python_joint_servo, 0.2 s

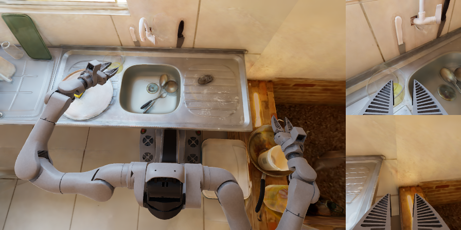R joints -155 -22 89 -139 74 -45 17, 317 -578 462, 87 -11 -47, -13 -99 0, 53. L joints 135 87 -59 -111 -75 39 -15, 598 340 473, 77 -34 -54, -49 -86 -15, 43. Camera -16 -23 1402, 34 1 -94, 4 -100 0
right.servo_j([-2.706, -0.378, 1.549, -2.425, 1.296, -0.780, 0.296])
right.gripper.move(0.053)
left.servo_j([2.353, 1.526, -1.030, -1.937, -1.303, 0.680, -0.269])
left.gripper.move(0.043)

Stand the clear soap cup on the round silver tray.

right.gripper.move(0.055)
left.servo_j([2.200, 1.544, -0.866, -1.931, -1.315, 0.673, -0.253])
left.gripper.move(0.044)
